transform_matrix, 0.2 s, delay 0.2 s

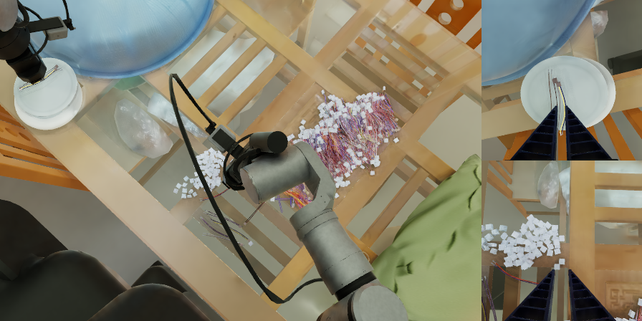R 358 152 43, 0 45 -89, 100 3 2, 21. L 201 612 89, 0 0 -100, -26 -97 -1, 12. Camera 200 -2 996, 17 15 -97, 67 -74 0
right matrix: -0.037 0.999 0.002 0.358 0.893 0.032 0.448 0.152 0.448 0.019 -0.894 0.043; gripper: 0.021
left matrix: 0.966 -0.259 0.004 0.201 -0.259 -0.966 0.005 0.612 0.003 -0.005 -1.000 0.089; gripper: 0.012

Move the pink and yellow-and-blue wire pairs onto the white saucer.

right matrix: -0.038 0.999 -0.016 0.353 0.893 0.041 0.447 0.152 0.448 0.002 -0.894 0.037; gripper: 0.022
left matrix: 0.968 -0.251 -0.004 0.195 -0.251 -0.968 0.004 0.619 -0.005 -0.002 -1.000 0.086; gripper: 0.000
